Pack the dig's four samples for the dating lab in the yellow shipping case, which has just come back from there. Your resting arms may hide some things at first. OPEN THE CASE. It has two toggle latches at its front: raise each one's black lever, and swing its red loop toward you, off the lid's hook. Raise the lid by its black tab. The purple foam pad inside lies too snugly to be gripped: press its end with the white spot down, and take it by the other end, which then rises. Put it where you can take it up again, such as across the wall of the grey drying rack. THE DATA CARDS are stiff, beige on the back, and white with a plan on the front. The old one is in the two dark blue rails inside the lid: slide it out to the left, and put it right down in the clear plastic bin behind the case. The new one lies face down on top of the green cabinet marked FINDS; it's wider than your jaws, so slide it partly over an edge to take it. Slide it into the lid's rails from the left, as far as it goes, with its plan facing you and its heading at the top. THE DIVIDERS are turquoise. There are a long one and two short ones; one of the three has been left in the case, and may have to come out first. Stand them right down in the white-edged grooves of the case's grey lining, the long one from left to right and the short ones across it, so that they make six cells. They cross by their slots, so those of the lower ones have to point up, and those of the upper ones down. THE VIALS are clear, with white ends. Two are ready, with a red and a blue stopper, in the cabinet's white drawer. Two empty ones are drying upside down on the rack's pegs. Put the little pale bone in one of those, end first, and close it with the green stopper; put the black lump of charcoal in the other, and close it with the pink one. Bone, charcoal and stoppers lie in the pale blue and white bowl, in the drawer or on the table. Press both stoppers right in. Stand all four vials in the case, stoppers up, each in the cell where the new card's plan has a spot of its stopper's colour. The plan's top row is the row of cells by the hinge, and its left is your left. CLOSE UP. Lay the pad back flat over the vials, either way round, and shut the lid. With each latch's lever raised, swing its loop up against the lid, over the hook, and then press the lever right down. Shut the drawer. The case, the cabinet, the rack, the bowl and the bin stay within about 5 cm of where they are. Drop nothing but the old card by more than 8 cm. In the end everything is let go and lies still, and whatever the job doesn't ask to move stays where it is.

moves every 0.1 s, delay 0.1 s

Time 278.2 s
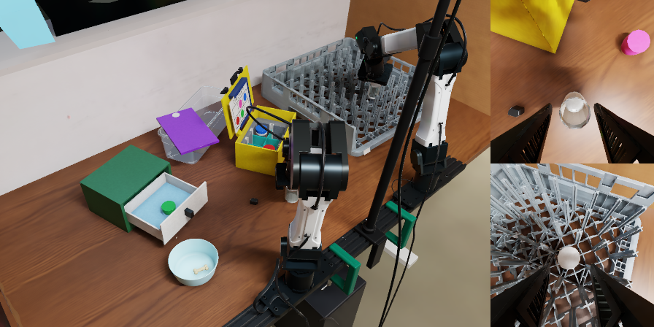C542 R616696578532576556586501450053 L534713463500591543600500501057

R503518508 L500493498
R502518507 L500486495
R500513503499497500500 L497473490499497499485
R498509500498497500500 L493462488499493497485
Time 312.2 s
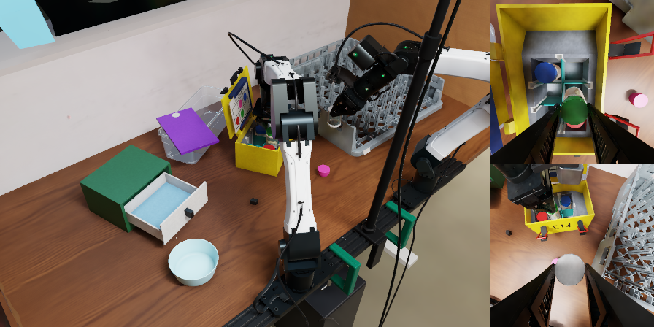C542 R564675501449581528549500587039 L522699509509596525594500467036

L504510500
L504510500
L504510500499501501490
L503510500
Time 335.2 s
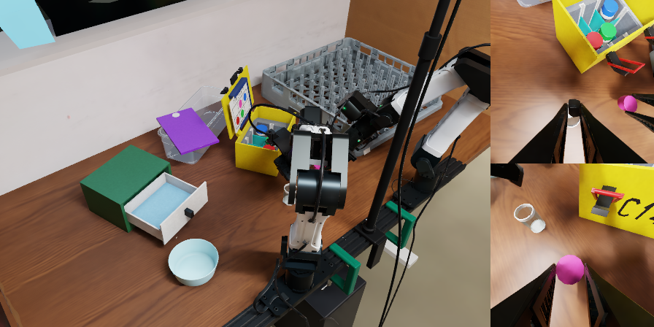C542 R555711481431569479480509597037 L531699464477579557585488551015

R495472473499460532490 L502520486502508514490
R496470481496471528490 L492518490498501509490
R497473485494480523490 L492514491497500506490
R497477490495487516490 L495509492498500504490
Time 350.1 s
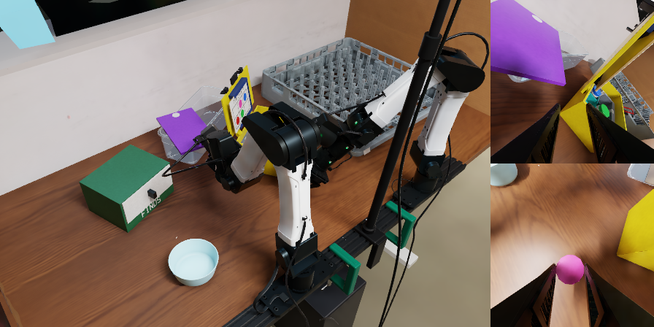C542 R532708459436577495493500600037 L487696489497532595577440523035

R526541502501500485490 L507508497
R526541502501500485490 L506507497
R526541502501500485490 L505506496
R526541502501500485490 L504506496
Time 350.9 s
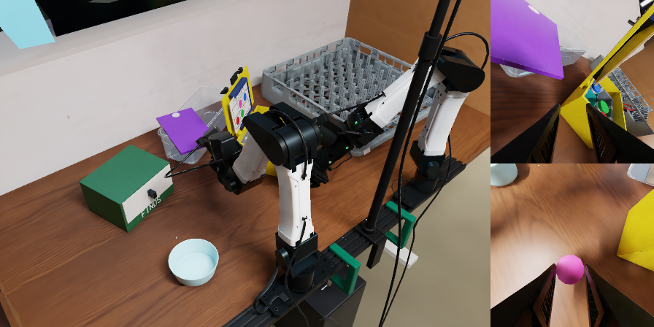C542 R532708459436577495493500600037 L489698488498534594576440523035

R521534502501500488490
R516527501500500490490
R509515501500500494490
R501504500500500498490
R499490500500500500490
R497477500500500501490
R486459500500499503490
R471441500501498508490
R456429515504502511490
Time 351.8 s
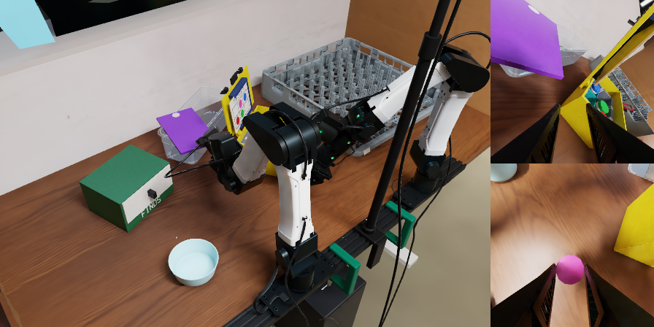C542 R533703459439579496492499600037 L489698488498534594576440523035

R452427530506506512490
R457437554509513509490
R464450571511519506490
R475474584509523501490
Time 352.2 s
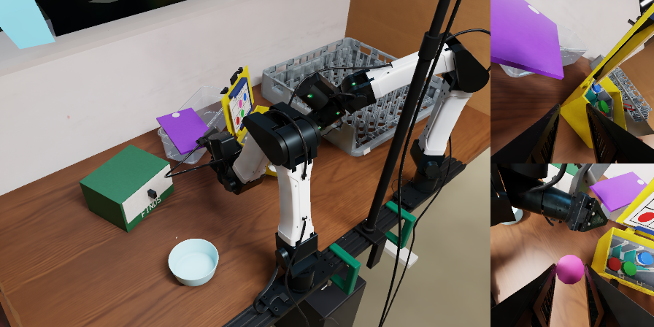C542 R520680468431572505501494600037 L489698488498534594576440523035

R481486590507524499490
R485504591500523497490
R485515589495520497490
R483525567491512499490
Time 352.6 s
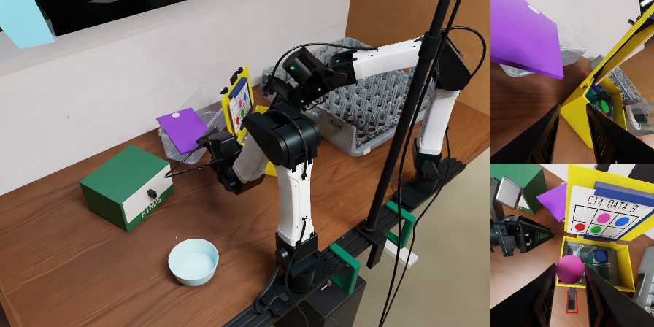C542 R515676497436572526527489596037 L489698488498534594576440523035

R481530544488504502490
R482528517490498504490
R484524504493496504490
R490515499495497503490
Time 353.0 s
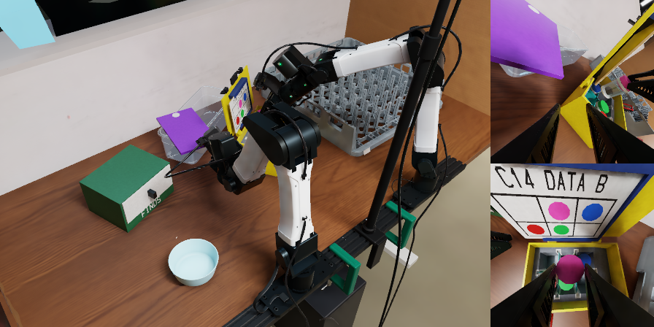C542 R511684513437573527535495594037 L489698488498534594576440523035

R496516498495498500490
R499517499496499498490
R498516500496499498490
R499516500496499498490
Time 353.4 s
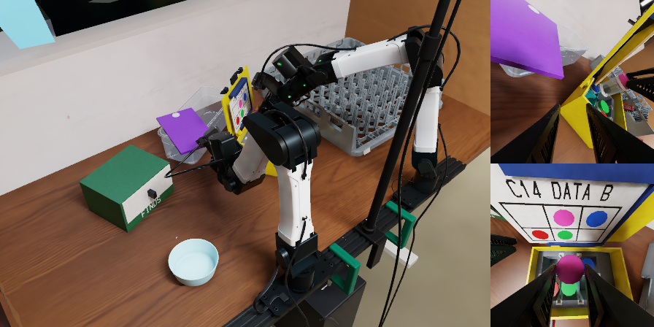C542 R511684512436573526534497594037 L489698488498534594576440523035

R499515501496499499490
R499512501
R499507501
R499503500
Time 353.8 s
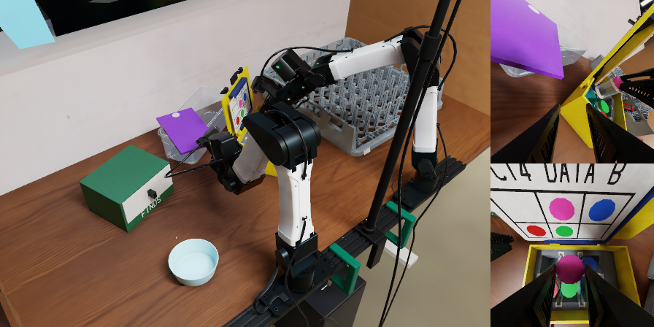C542 R511688513437574523533499594037 L489698488498534594576440523035

hold
hold
hold
hold
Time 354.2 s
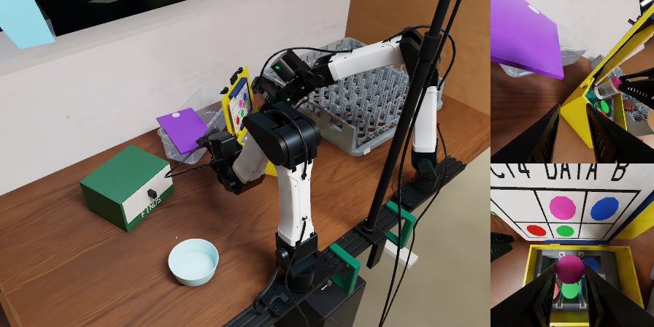C542 R510688513437574522533500594037 L489698488498534594576440523035

R500503500500501499490
R500506500
R500508500500500498490
R500509499
R500509499500500497490
R500508499
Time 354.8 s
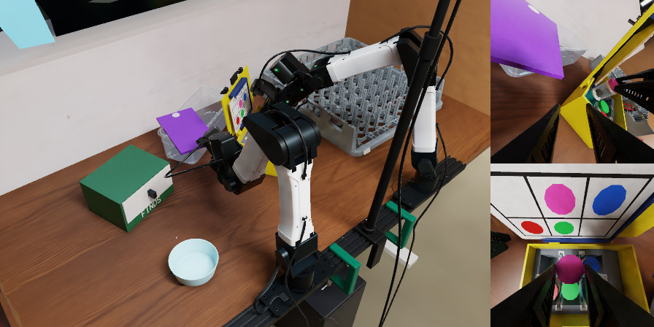C542 R510691513438575522533500594037 L489698488498534594576440523035

R499507499
R499507499
R498506500500500498490
R499508500
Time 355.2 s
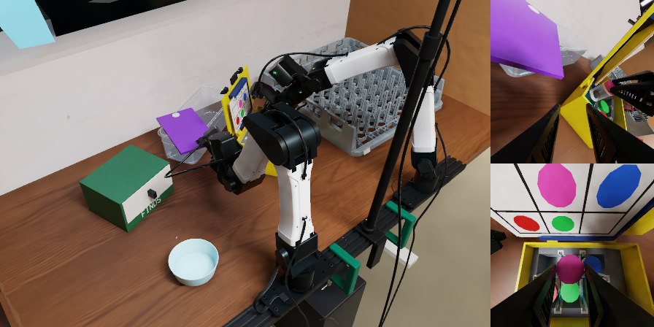C542 R510694513439576521533500594037 L489698488498534594576440523035

R498508500
R497505500
R496504500
R497506500
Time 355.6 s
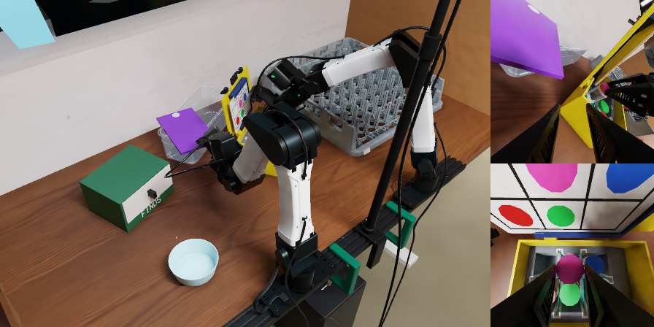C542 R510697513440577521533500594037 L489698488498534594576440523035

R498506500501500499490
R499508499
R499508499
R500508499
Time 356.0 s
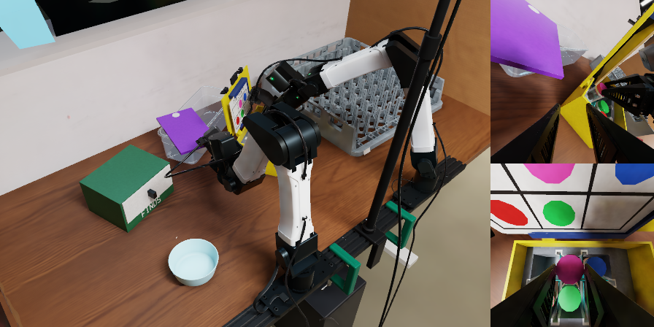C542 R509699513440577521533500594037 L489698488498534594576440523035

R500508499
R500509498
R500509498501501500490
R501509498
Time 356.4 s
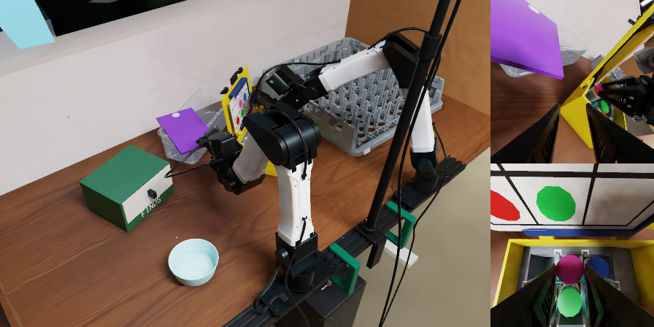C542 R509701513439577521533500594037 L489698488498534594576440523035

R501509498
R500508498
R500506499
R500503499
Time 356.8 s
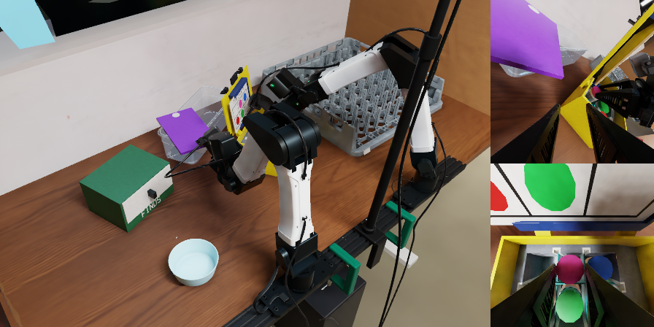C542 R509704513440577521534501594037 L489698488498534594576440523035

hold
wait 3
R499501499502500500514 L499498499501496499505
R499501500502501500511 L497497498502493498505
R500501500501501499509 L494493498505483494500
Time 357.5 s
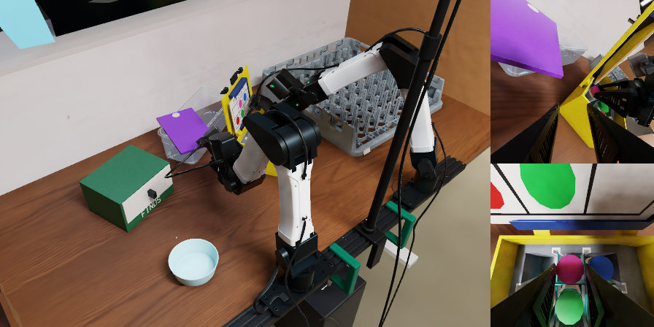C542 R509704513439576522534500594048 L490698488498534594576439523040

R501501499 L489488497508475491500
R501493499 L491491499510465483500
R501485499 L492494500513458477500
R504465498 L492497500516455473500
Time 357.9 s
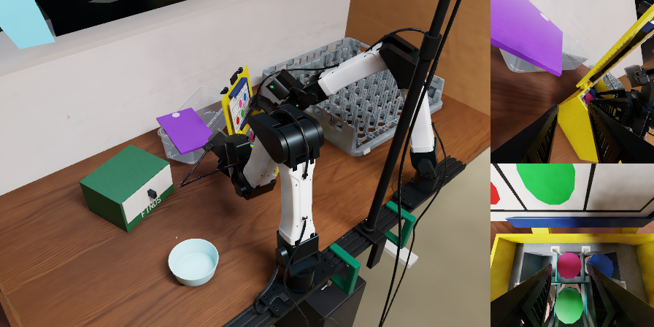C542 R511705513443579521535500594048 L493695489480525595563429532040

R504444498502500504500 L487503495518452470500
R517431517503489502500 L470499486523452471500
R530426536503478499500 L456490479528452473500
R541430550503471501500 L449494477531454473500
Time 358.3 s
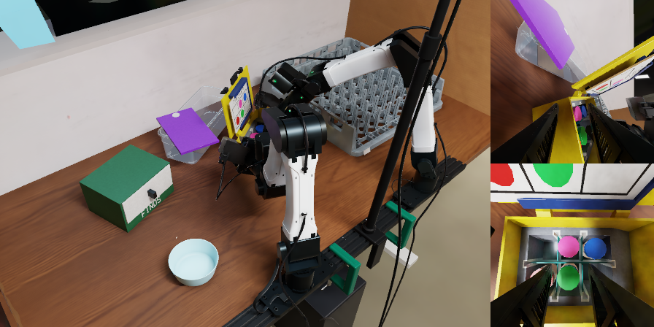C542 R521696515452586516530499595048 L492695490451516585527410533040

R545434552503468505500 L450501480532458473500
R539438536503467510500 L459503491526469480500
R530439527504469514500 L467497500519479487500
R518449514505474515500 L477492502513487494500
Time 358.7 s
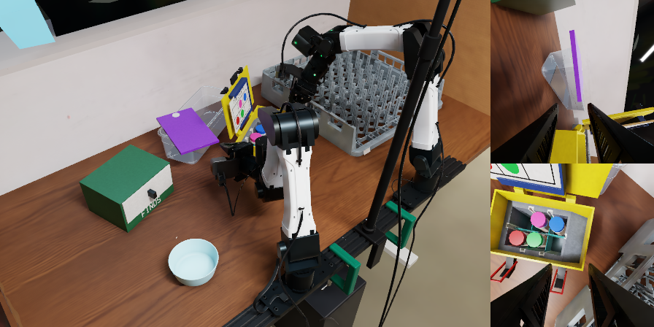C542 R539685532454589502510503599048 L481698486429513569499401517040

R509456508505479514500 L485490502509492497500
R501466500504484512500 L488492499506494499500
R496471499504489510500 L489492499505495499500
R495477498503493509500 L489492500505495500500
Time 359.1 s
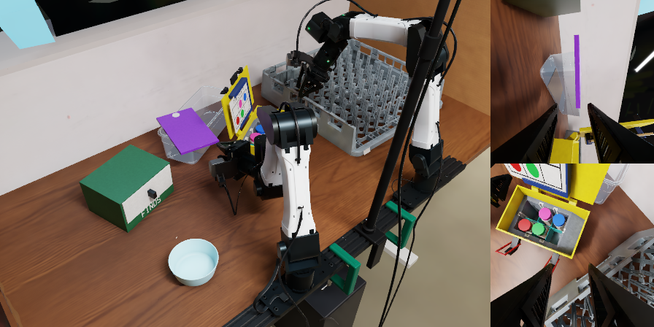C542 R543679535448586497495501600048 L480698487427512568495401513040

R496478498503495507500 L489492500504495500500
R497479499502496507500 L491493499503496500500
R497479499502497507500 L494496499502497500500
R498481499502498506500 L497497499
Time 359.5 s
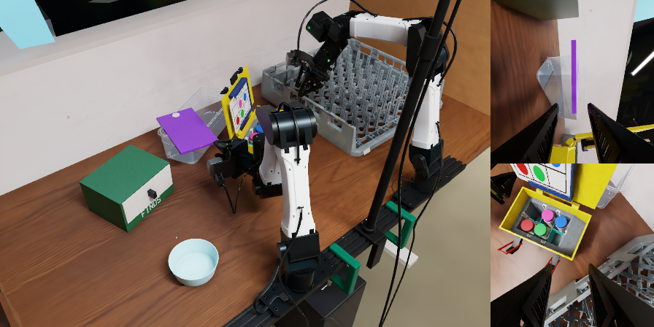C542 R542678534447585496493500600048 L478696487425510565495401510040

R499484499502499504500 L499498500
R499489500501499503500
R500495500
hold
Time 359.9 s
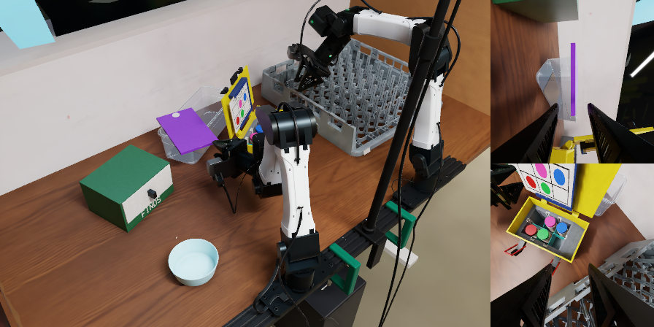C542 R541673534442582496491498600048 L477696487424510565495401509040

R501502500
hold
R501502500
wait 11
L494500505501501501500
L488500509
L484503514502501502500
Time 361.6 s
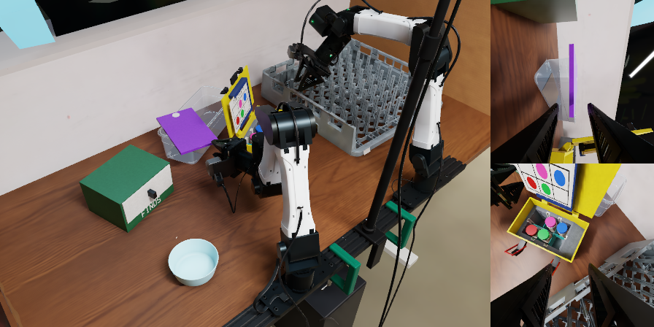C542 R542673534442582496491498600048 L474694487423507563495400506040

L484509516500503502500
L486511517499503501500
L486510516499504501500
L493507513499504501500
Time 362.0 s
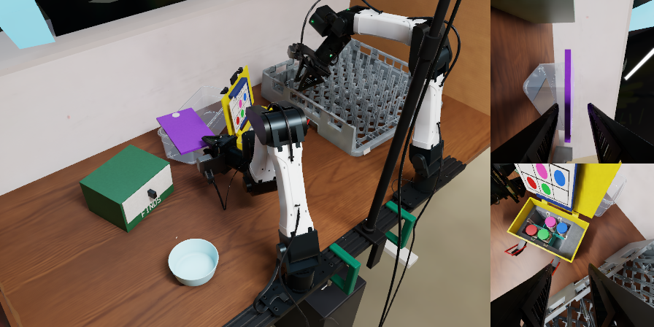C542 R542673534442582496491498600048 L468694492422504563497400502040

L499509508498504501500
L503508505498503501500
L504508504498503500500
L503508503497503500500
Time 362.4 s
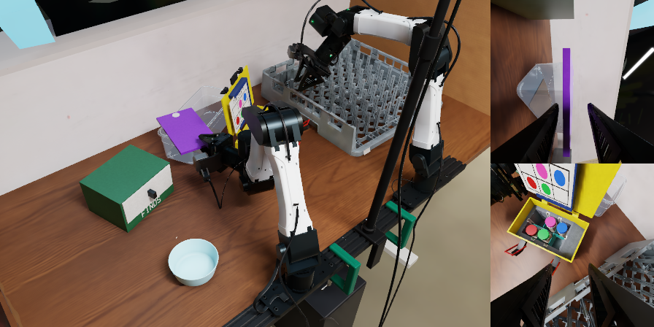C542 R542673534442582496491498600048 L467695493423503564498400502040

L503507503498503500500
L503507502498502500500
L502505501
hold
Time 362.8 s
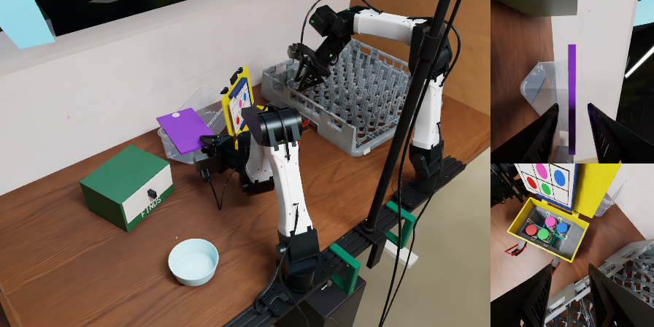C542 R542673534442582496491498600048 L467697493424504565497400504040

hold
hold
L500500500500500500466
L500500501500500500466
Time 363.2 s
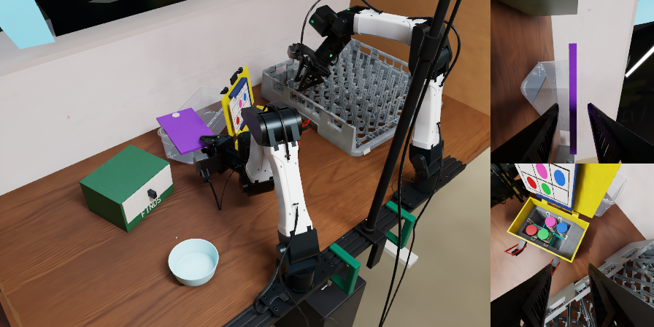C542 R542673534443582496491498600048 L467697493424504565498400504021

L500500500500500500486
hold
hold
hold
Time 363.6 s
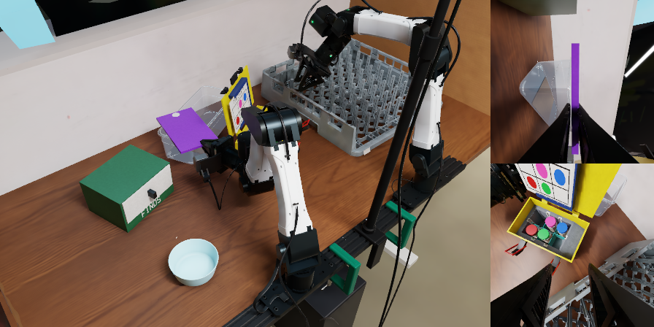C542 R542673534443582496491498600048 L467696494424504565498400503008

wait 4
L501495500
L501489500
L500481499
L499473499502500500500
L497464497505499500500
L495455495509499499500
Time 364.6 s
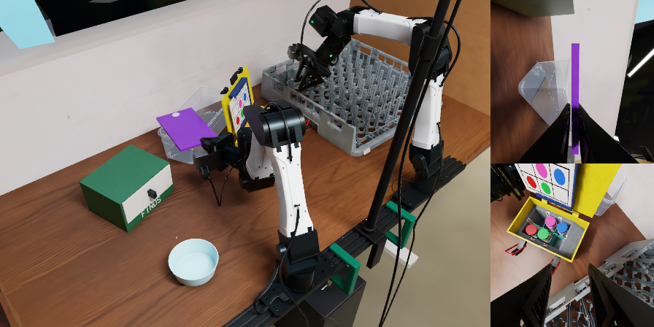C542 R542673534443582496491498600048 L467694494425508565496400507008

L491443492516498498500
L487434488522497497500
L494434484522498498500
L503435482520500500500
